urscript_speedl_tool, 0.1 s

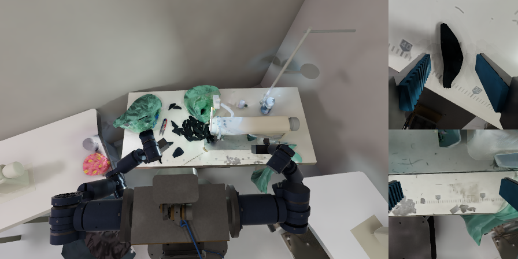R 380 1102 326, -3 95 32, 100 2 2, 92. L -207 1208 305, 0 100 0, 79 0 61, 42. Camera 1238, 1 93 37, 100 -1 0

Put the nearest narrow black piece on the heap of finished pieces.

speedl(in_tool([0.000, 0.000, 0.000, 0.00, 0.00, 0.00]), a=5) # right
rq_move(1) # right
speedl(in_tool([-0.001, -0.004, 0.009, 0.00, 0.00, 0.00]), a=5) # left
rq_move(141) # left
